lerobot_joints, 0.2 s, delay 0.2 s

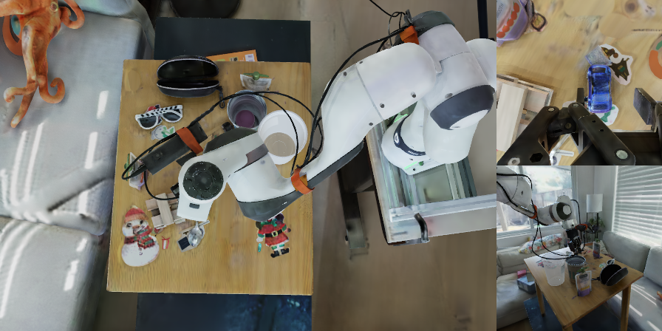R joints -15 10 28 -105 -21 115 -94, 614 63 69, 10 -23 -97, -90 -43 1, 57. Camera 528 294 1235, -3 -20 -98, -99 14 0
{"j1.pos": -14.9, "j2.pos": 10.1, "j3.pos": 27.7, "j4.pos": -105.5, "j5.pos": -21.2, "j6.pos": 115.5, "j7.pos": -94.0, "grip.pos": 65}

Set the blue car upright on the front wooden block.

{"j1.pos": -15.1, "j2.pos": 9.7, "j3.pos": 27.8, "j4.pos": -106.5, "j5.pos": -20.3, "j6.pos": 116.8, "j7.pos": -94.1, "grip.pos": 65}
